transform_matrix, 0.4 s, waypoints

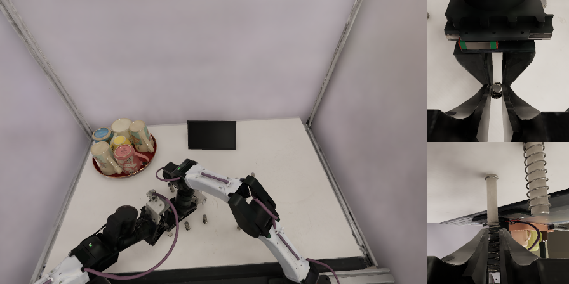R 207 116 70, -37 33 -87, -70 -71 3, 14. L 198 126 108, 58 -58 -58, -70 -71 1, 15. Camera -105 -46 859, 66 -1 -75, -5 -100 -3
right matrix: 0.614 -0.700 -0.365 0.207 -0.620 -0.714 0.326 0.116 -0.489 0.026 -0.872 0.070; gripper: 0.014
left matrix: 0.415 -0.703 0.577 0.198 -0.403 -0.711 -0.576 0.126 0.815 0.007 -0.579 0.108; gripper: 0.015

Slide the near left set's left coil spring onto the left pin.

right matrix: 0.599 -0.697 -0.394 0.204 -0.617 -0.715 0.328 0.119 -0.511 0.047 -0.858 0.067; gripper: 0.000
left matrix: 0.470 -0.701 0.537 0.192 -0.445 -0.713 -0.542 0.133 0.762 0.016 -0.647 0.087; gripper: 0.013
